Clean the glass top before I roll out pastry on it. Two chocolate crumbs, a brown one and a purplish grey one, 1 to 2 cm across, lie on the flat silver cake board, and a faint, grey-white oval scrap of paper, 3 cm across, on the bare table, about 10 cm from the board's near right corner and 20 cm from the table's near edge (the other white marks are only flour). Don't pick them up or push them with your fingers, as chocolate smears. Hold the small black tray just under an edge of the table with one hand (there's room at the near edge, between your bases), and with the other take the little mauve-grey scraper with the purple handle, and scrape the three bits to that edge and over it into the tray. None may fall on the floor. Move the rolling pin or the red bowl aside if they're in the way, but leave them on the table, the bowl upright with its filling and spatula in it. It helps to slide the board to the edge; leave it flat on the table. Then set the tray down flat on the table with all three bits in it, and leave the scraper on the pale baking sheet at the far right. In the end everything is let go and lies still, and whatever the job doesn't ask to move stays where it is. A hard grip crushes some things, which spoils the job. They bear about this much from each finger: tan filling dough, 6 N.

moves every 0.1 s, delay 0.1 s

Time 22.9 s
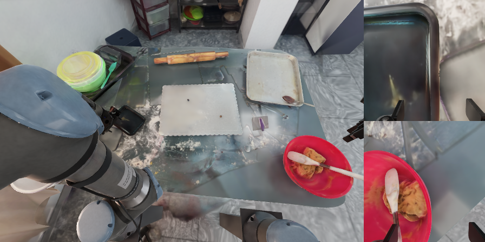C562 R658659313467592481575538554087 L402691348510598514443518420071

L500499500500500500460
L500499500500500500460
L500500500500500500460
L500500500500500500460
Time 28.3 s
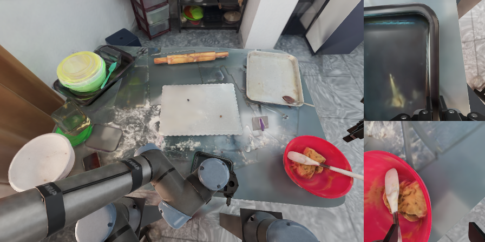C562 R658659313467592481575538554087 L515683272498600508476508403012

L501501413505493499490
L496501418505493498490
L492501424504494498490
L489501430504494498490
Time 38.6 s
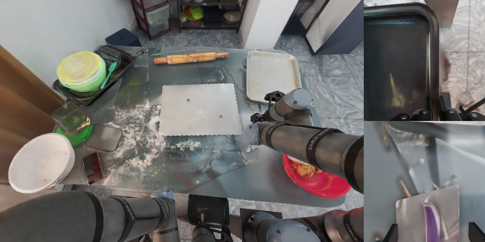C562 R596692348504598521599499487087 L512709233501598518491518402012

R500499500500500500460
hold
R500498500500500500460
R500499500500500500460
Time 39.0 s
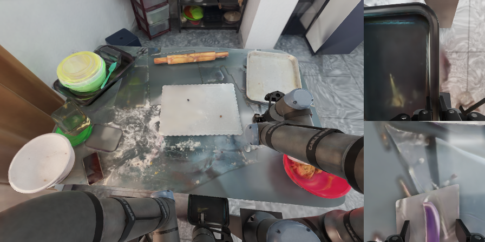C562 R596692348504598521599499487054 L512709233501598518491518402012

R500499500500500500460
R500499501500500500460
R500499501500500500463
R500500501500500500477
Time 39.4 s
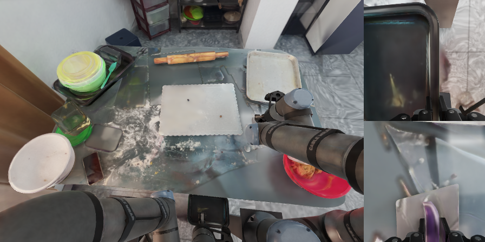C562 R596692348504598521599499487021 L512709233501598518491518402012

R500494500500500500481
R500488500500500500481
R500483500500500500481
R500479500
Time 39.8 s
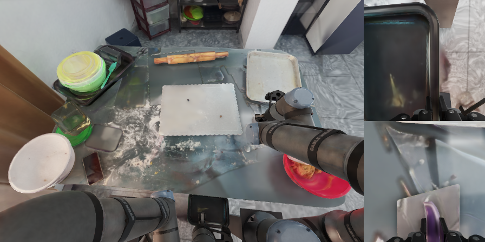C562 R596691348504598521599499487019 L512709233501598518491518402012

R500477500
R500478500
R500477500
R500477500
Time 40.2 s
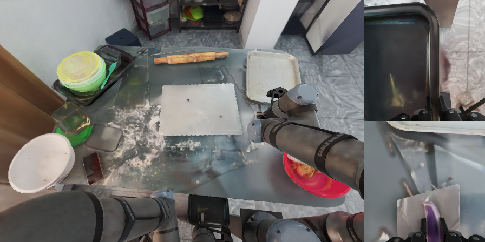C562 R596685348504598521599499487019 L512709233501598518491518402012

R500476499
R500476499
R500476499
R500478500
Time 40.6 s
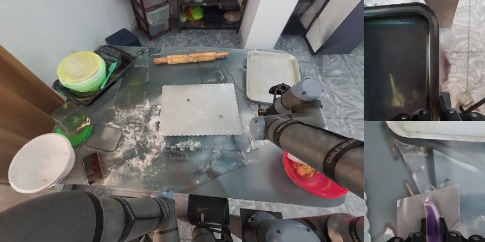C562 R596680348504598521599499487019 L512709233501598518491518402012

R500484500
R500489500
R500494500
R500497500
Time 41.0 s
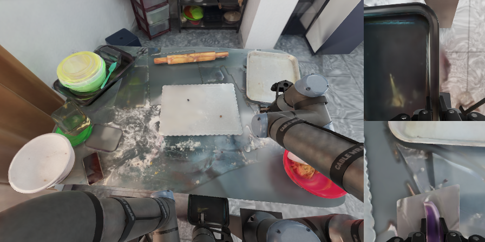C562 R596675348504598521599499487019 L512709233501598518491518402012

hold
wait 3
R499502498499501501490
R496506494495504503490
R491511487490508507490
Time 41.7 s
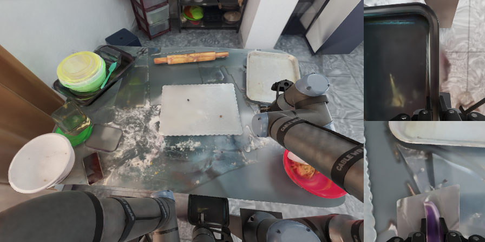C562 R596675348503598521599500486019 L512709233501598518491518402012

R486516479483513510490
R481519470476518514490
R475519461470523516490
R471516454465528517490
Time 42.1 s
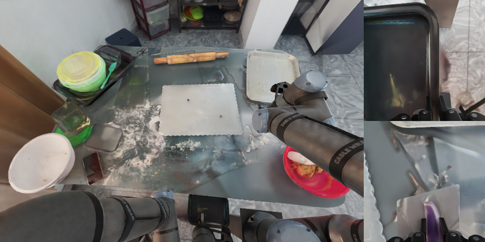C562 R593678343497600509597505477019 L512709233501598518491518402012

R468510450460532517490
R465502448457535516490
R465493449456537515490
R465485453456537513490
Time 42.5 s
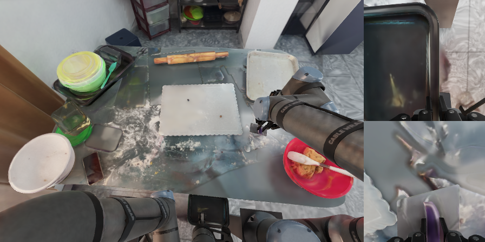C562 R586681332482596480587506452019 L512709233501598518491518402012

R467479459458535510490
R471476466462531508490
R476477474468526505490
R482482482476519504490
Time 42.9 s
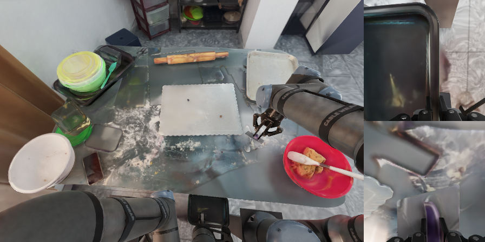C562 R578677321464582456569492428019 L512709233501598518491518402012

R489488489484512502490
R493493494490507501490
R497497497495504501490
R499499498497502500490
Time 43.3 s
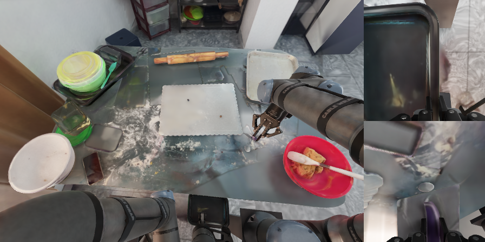C562 R575673318457574449560482422019 L512709233501598518491518402012

hold
hold
hold
hold
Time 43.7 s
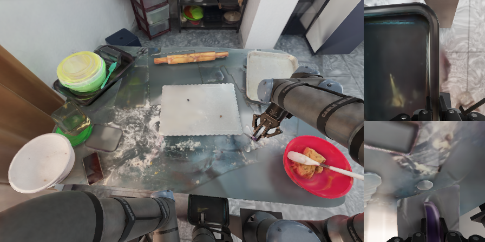C562 R574673318456573448559480422019 L512709233501598518491518402012

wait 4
R500511501
R501531502
R501541502
R501536501
R501526500
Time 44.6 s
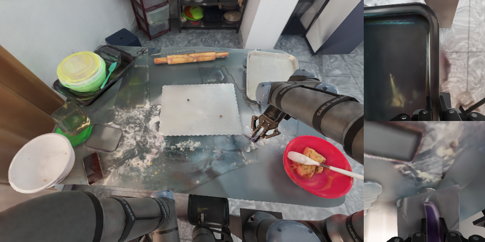C562 R575678318456573448559480422019 L512709233501598518491518402012

R501515499
R501508499
R500503499
hold
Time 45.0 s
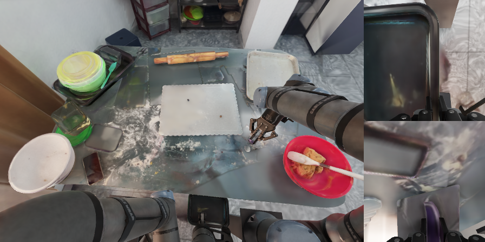C562 R575683318456573448559480422019 L512709233501598518491518402012

R500498500
R500497500
R500497500
R500497500
R500497501
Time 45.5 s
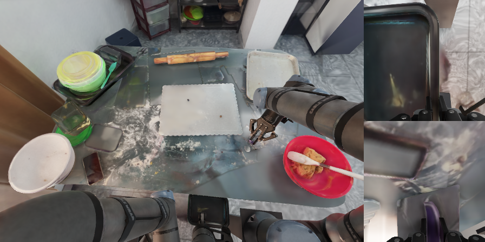C562 R575684318456573448559480422019 L512709233501598518491518402012

R500498501
hold
hold
hold
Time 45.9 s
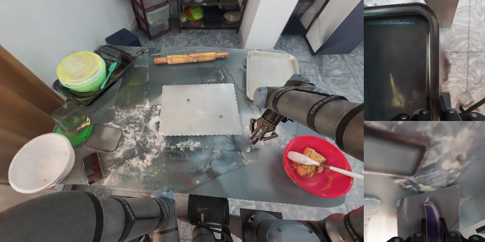C562 R575683318456573448559480422019 L512709233501598518491518402012

R496501497
R493502493
R488502489
R485502486
R484501485
R484501484
